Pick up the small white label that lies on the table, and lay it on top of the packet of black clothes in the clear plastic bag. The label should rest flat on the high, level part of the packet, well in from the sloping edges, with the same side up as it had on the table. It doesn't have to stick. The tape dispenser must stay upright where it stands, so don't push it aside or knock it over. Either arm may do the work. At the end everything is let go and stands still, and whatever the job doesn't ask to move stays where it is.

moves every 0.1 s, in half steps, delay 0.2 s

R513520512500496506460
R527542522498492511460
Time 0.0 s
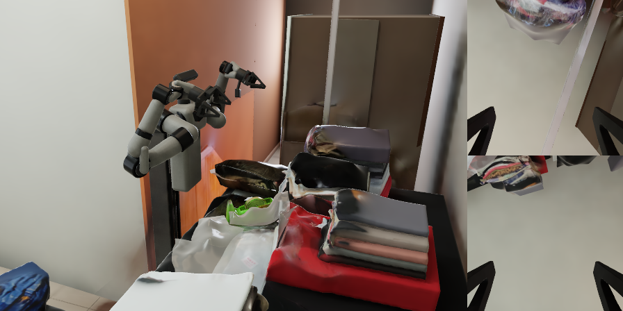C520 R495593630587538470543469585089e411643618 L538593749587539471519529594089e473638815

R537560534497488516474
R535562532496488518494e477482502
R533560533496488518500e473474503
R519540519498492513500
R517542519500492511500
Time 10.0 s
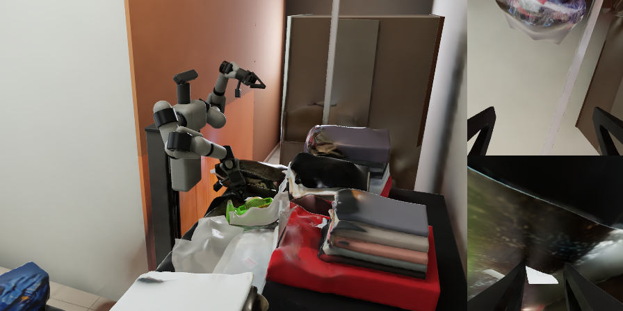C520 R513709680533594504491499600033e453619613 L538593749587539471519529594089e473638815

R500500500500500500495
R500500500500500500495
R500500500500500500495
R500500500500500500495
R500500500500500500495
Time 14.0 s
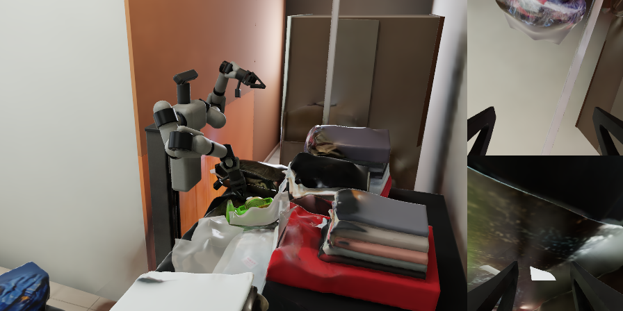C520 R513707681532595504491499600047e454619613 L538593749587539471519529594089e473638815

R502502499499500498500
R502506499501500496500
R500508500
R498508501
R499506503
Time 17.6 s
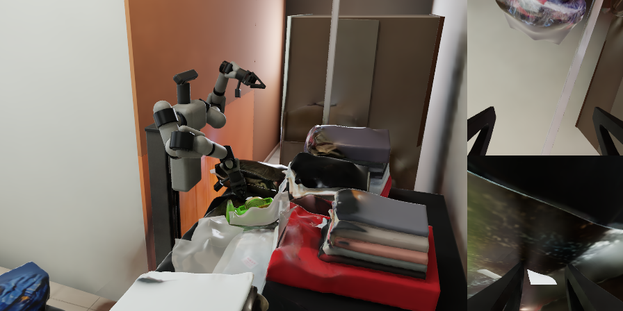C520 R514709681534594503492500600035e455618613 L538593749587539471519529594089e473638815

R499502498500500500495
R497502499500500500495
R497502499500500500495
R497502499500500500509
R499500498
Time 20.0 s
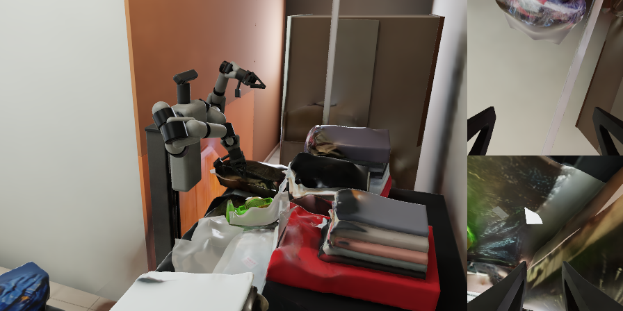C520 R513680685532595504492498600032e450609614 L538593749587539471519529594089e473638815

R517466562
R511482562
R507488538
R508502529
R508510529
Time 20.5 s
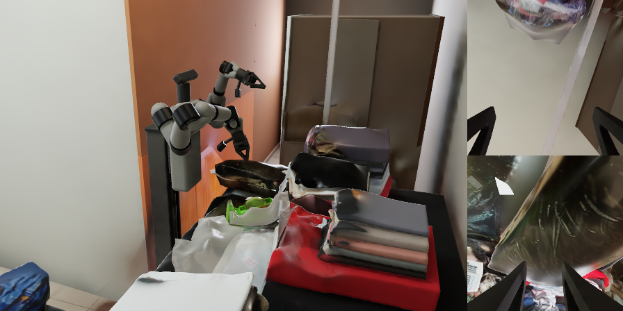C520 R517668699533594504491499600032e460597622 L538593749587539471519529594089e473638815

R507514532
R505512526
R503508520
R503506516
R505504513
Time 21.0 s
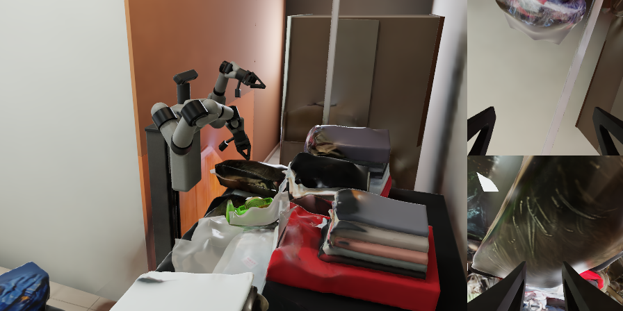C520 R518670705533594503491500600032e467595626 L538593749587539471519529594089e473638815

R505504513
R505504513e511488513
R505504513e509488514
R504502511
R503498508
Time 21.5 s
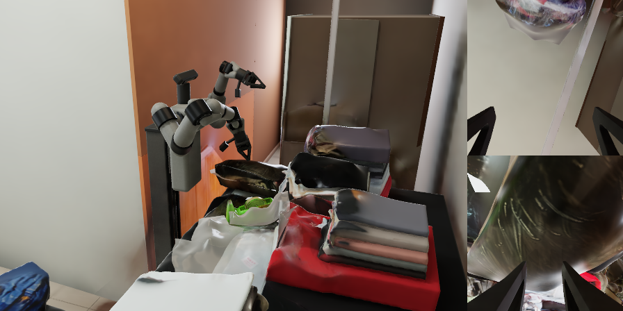C520 R519672708533594503492500600032e470595629 L538593749587539471519529594089e473638815

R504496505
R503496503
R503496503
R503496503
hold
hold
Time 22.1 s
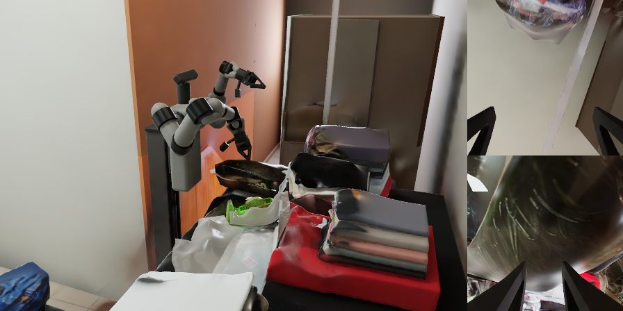C520 R519672709533594502492500600032e471594630 L538593749587539471519529594089e473638815

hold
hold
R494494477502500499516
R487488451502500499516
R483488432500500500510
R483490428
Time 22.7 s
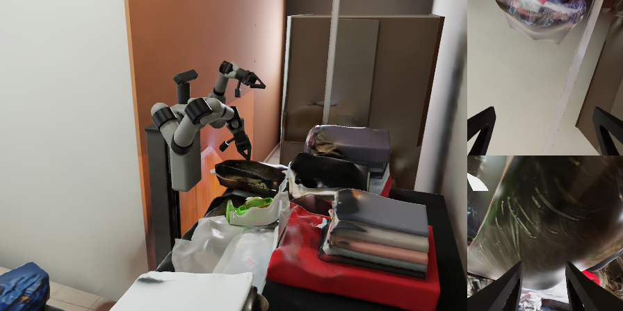C520 R518671707534594503492499600042e468594628 L538593749587539471519529594089e473638815

R484492429
R485506433
R483520434
R481528439
R486546454e456570471
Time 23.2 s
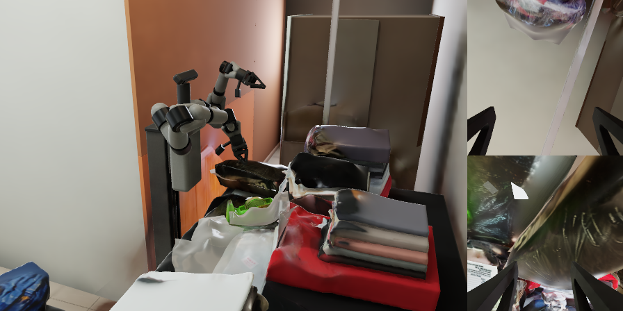C520 R515670690534594503492500600047e452600617 L538593749587539471519529594089e473638815

R490562465
R486570471
R489572481
R491578493
R491576499
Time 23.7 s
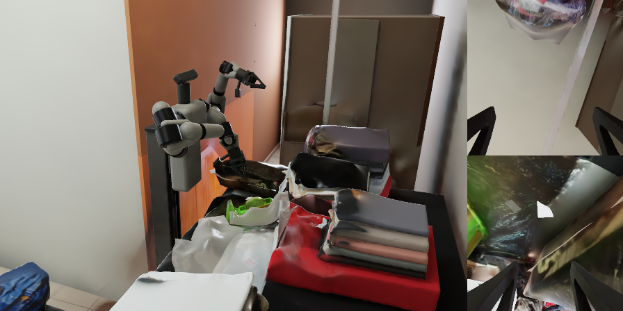C520 R513683679535593503492500600047e444613612 L538593749587539471519529594089e473638815

R493566505501500502500
R496554508
R496544508
R496538506501498502500
R496522506
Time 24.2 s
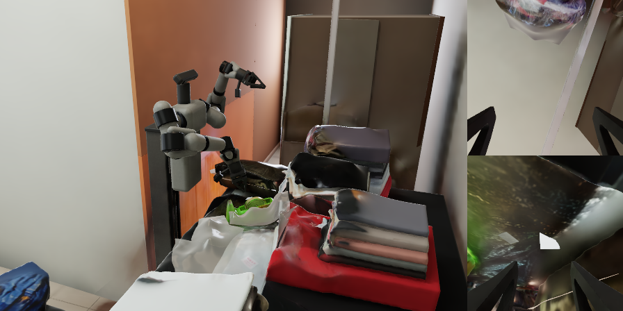C520 R514698679534594503493500600047e447619612 L538593749587539471519529594089e473638815

R495508504
R494504502
R496504501
R496504501
R496504501
R494504502
R496502501
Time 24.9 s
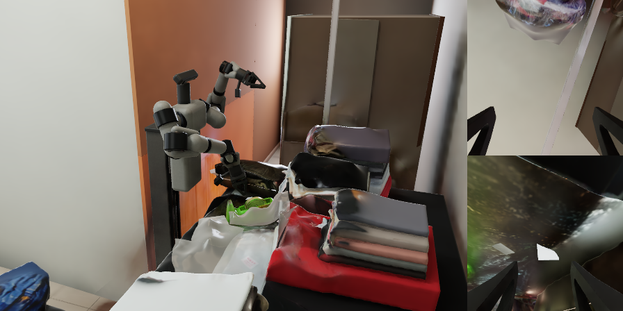C520 R514701679533594503493499600047e450619612 L538593749587539471519529594089e473638815

hold
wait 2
R500506500
R501510502499500503500
R499510504
R501510504499500503500e524480508
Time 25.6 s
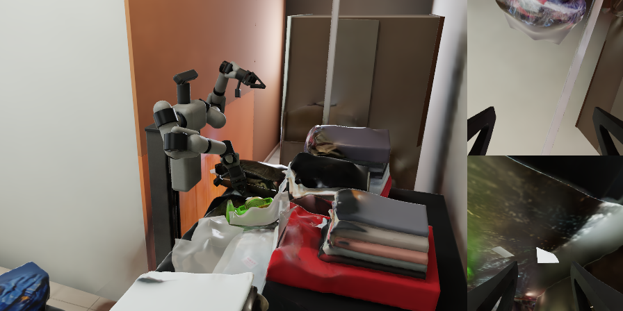C520 R513703679533594503492499600047e450619612 L538593749587539471519529594089e473638815

R504510501e529474509
R506504500496500501500
R503506503
R503510501
R507508495e522478509
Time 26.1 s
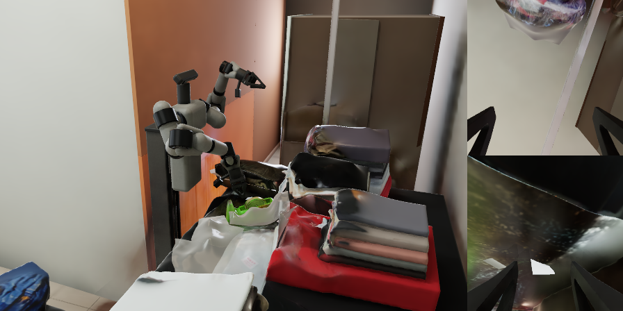C520 R513706681530595503492500600047e455616613 L538593749587539471519529594089e473638815

R505510496e522476509
R506504498
R504504501
R504506501e515488505
R502506499e515486507
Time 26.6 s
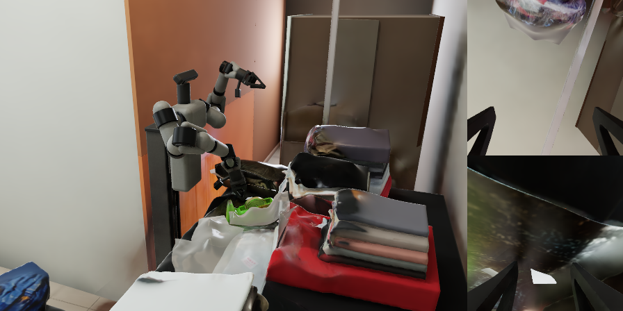C520 R513708680530595502493501600047e458615614 L538593749587539471519529594089e473638815

R502504499
R500500500
hold
R499500498
R497498499
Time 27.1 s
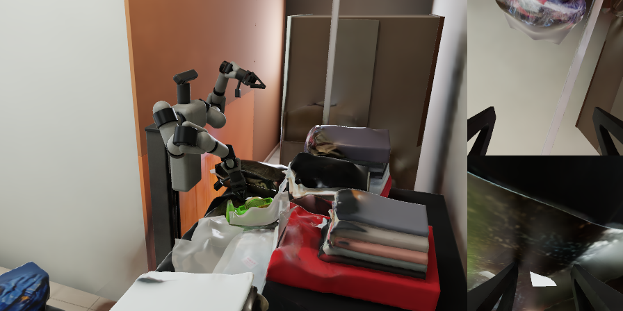C520 R513709681530595502493500600047e458615615 L538593749587539471519529594089e473638815

hold
hold
hold
hold
hold
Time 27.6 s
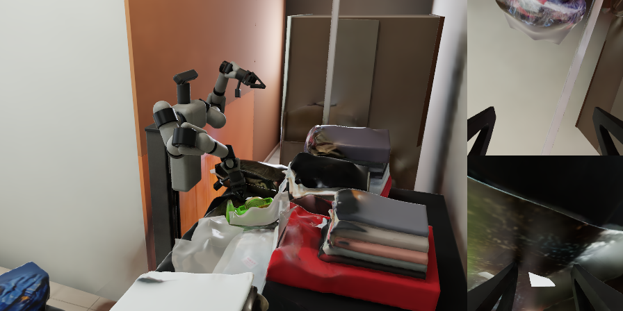C520 R513709681530595503493499600047e458616614 L538593749587539471519529594089e473638815

hold
hold
R501500497500500500495
R501500497500500500495
R502502499
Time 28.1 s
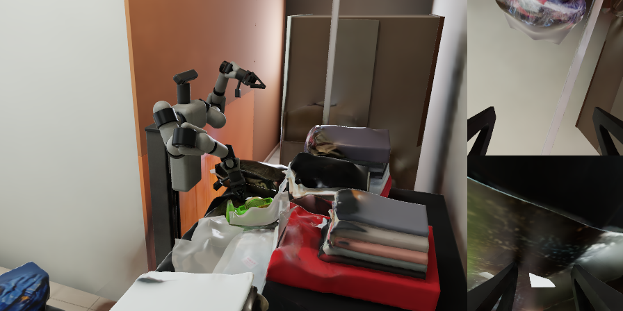C520 R512709681530595502492500600047e458616614 L538593749587539471519529594089e473638815

R502504499e510490503
Re510490503
hold
hold
hold
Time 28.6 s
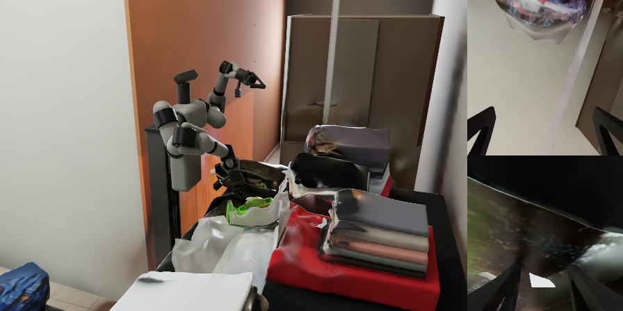C520 R512709681530595502492500600043e458616614 L538593749587539471519529594089e473638815

hold
hold
hold
hold
R501502497502500499495
R501502497503500501495
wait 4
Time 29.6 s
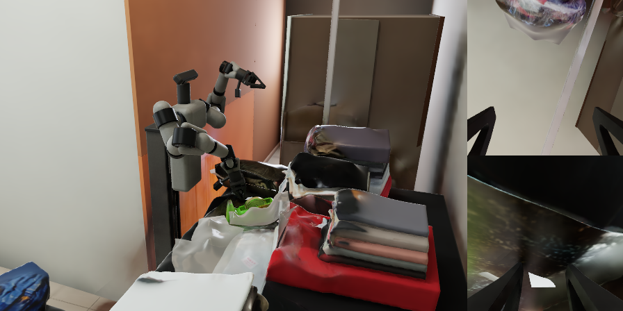C520 R512709681530595503492500600038e457616614 L538593749587539471519529594089e473638815

R499502498502502499495
R499502498502502499495
R500500500500500500495
R500500500500500500495
R500500500500500500495
R501500502500500500495
R501500502500500500508
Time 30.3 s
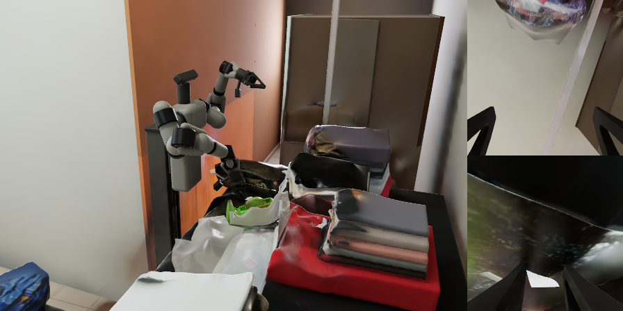C520 R513709680530595503492500600033e457616614 L538593749587539471519529594089e473638815

hold
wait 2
R498496501
R498492501
R498482501
R500474500
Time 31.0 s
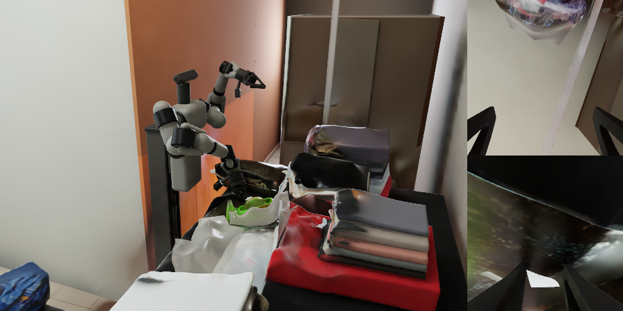C520 R513709680530595503492500600033e457616614 L538593749587539471519529594089e473638815

R501482497
R501494497
hold
hold
hold
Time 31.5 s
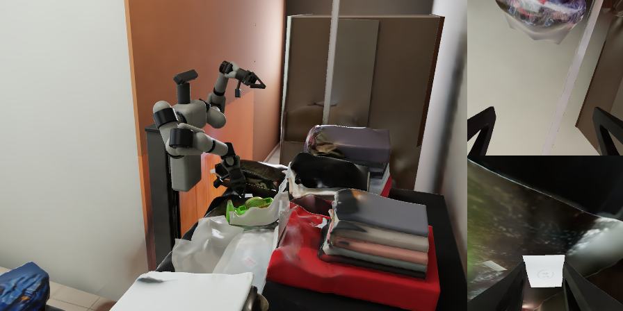C520 R513706681530595503492499600033e455616613 L538593749587539471519529594089e473638815

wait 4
R500472500
R500446500
R505418502
R507402502
R512392509
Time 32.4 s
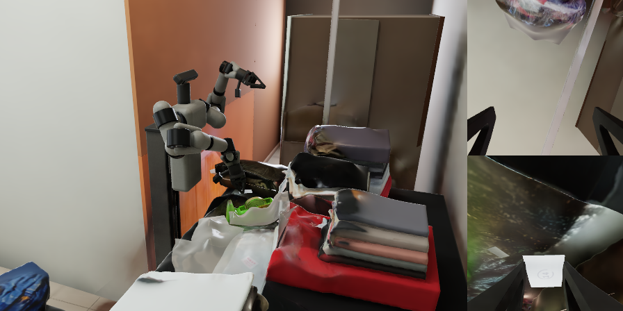C520 R512699681529596504492498600033e452614613 L538593749587539471519529594089e473638815

R510396516
R516402535
R520410550
R519444561
R520474563
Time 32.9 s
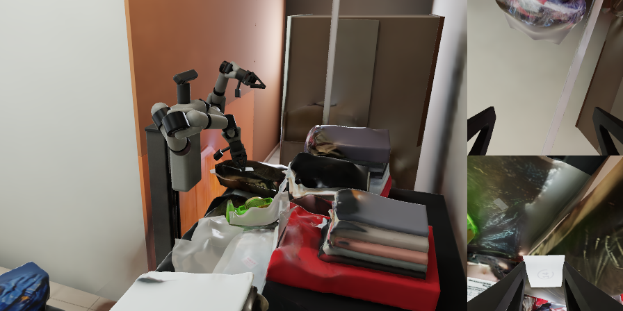C520 R513673688529596504492498600033e451602616 L538593749587539471519529594089e473638815

R514490559e555480536
R509496537e535494522
R510508528
R508518529
R508518529
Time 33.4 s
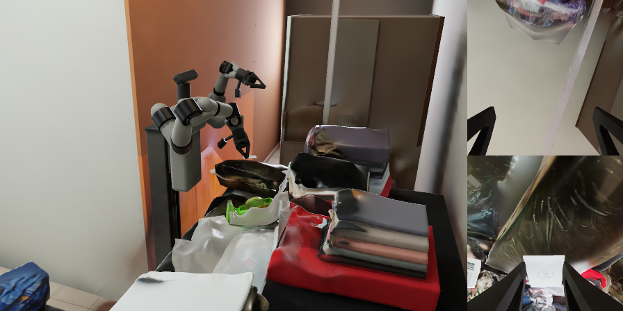C520 R517666701530595503491499600033e462593624 L538593749587539471519529594089e473638815

R507514525
R505510521
R507508519
R508506516
R505506515
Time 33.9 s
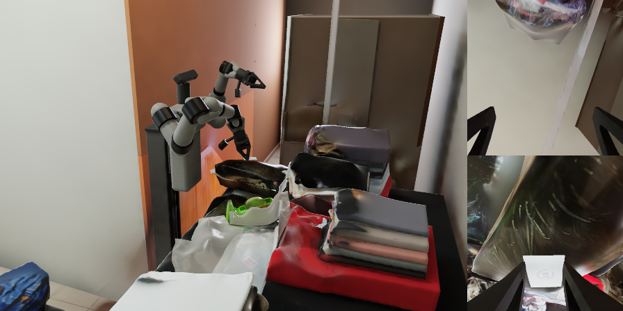C520 R518670706529596502492500600033e468593628 L538593749587539471519529594089e473638815

R505506515
R507506514
R507504513
R505502509
R506500504
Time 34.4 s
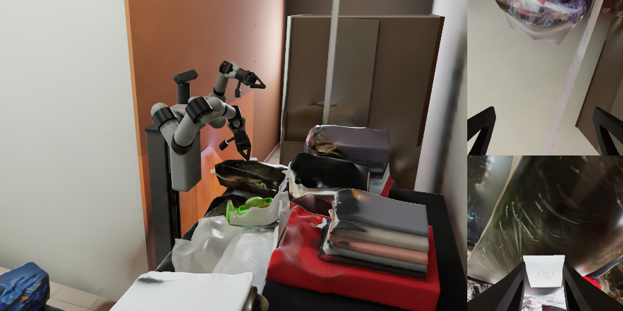C520 R518671709529596502492500600033e470593630 L538593749587539471519529594089e473638815

R506500504
R506500504
R505500502
hold
hold
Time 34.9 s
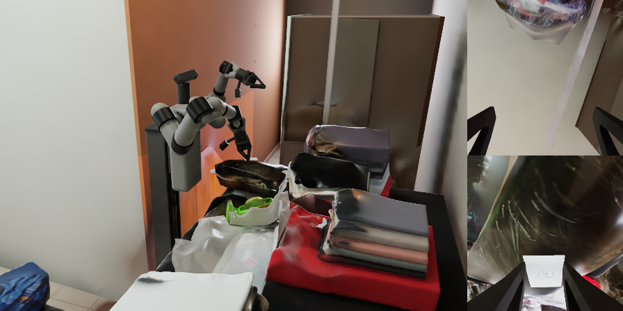C520 R518672709529596502492500600033e471593630 L538593749587539471519529594089e473638815

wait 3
R503506501
R503510503
R499508504
R498510501
R500512500
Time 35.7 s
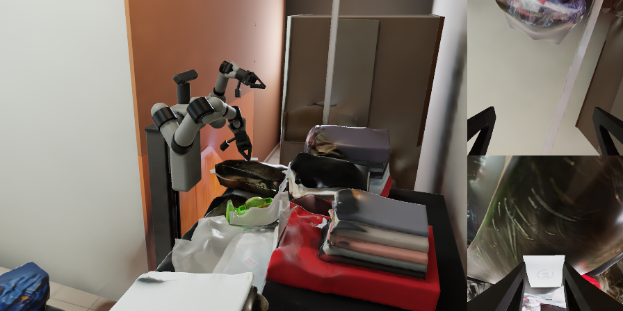C520 R519672710530595503492500600033e471594631 L538593749587539471519529594089e473638815

R498512501
R498512501
R497512499
R497512499
R497510499
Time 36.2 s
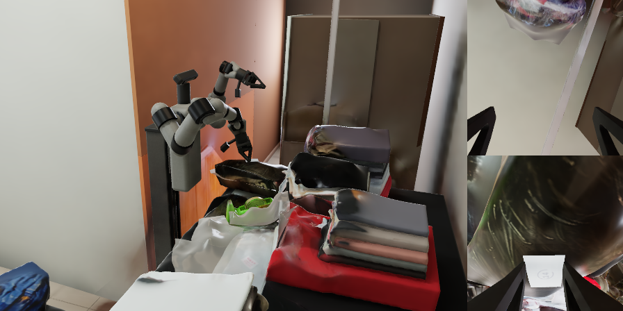C520 R520674710531595503492500600033e472594631 L538593749587539471519529594089e473638815

R496512499
R496512499
R493514498
R493514498
R500500500500500500500
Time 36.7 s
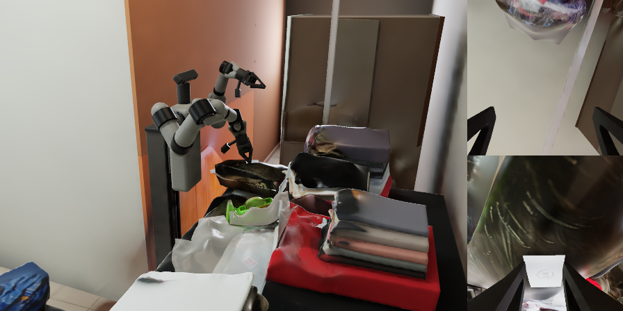C520 R520675710531595503493499600033e473595631 L538593749587539471519529594089e473638815

hold
R497500499
R497498499
R495496498
R495496498
R495498498
R495500498498500501518
R495500498498500501518
R495496498498500501511
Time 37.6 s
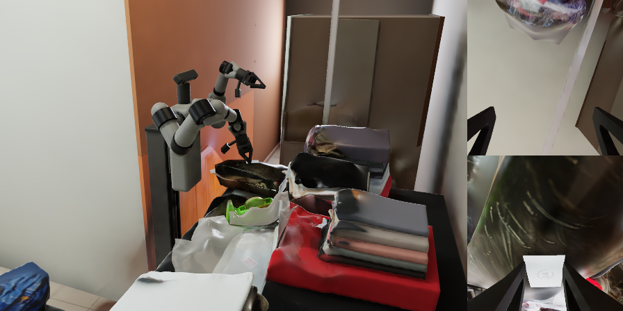C520 R520675710531595503493499600036e473595631 L538593749587539471519529594089e473638815

R498494494
R498478494
R498462494
R496442489497498499540
R496428482499500498540
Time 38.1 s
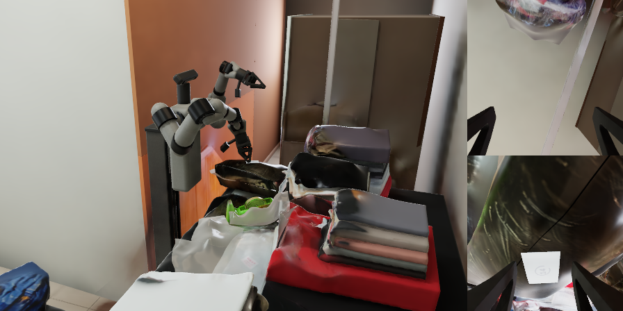C520 R519673710530595504493498600049e471594630 L538593749587539471519529594089e473638815

R491424474499500498525
R487424469499500498507
R491454480
R500480494
hold
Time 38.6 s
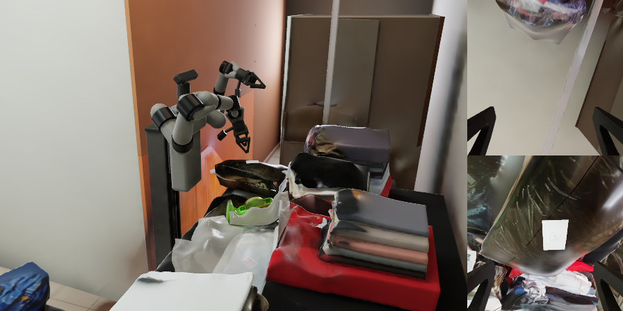C520 R516657705530595504493498600089e463590627 L538593749587539471519529594089e473638815

hold
hold
hold
hold
hold
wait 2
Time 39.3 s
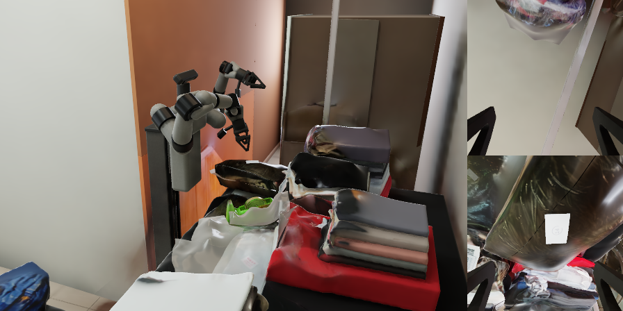C520 R516656705530595504493498600089e461589626 L538593749587539471519529594089e473638815

hold
hold
hold
hold
hold
